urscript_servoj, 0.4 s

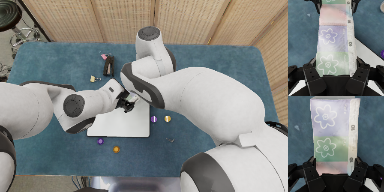R joints 12 39 13 -96 -12 134 24, 622 23 78, 0 0 -100, -62 -78 1, 67. L joints 10 24 -9 -144 51 202 -57, 518 106 77, 43 -33 -84, -62 -78 -1, 67. Camera 249 -9 839, 36 5 -93, 13 -99 0
servoj([0.2122, 0.6841, 0.2335, -1.6748, -0.2042, 2.3332, 0.4226]) # right
rq_move(55) # right
servoj([0.1690, 0.4252, -0.1591, -2.5127, 0.8905, 3.5246, -0.9988]) # left
rq_move(55) # left

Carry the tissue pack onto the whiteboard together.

servoj([0.2747, 0.6103, 0.2154, -1.8073, -0.1862, 2.3983, 0.6190]) # right
rq_move(175) # right
servoj([0.5080, 0.4615, -0.3291, -2.4787, 1.3464, 3.5010, -1.1262]) # left
rq_move(173) # left
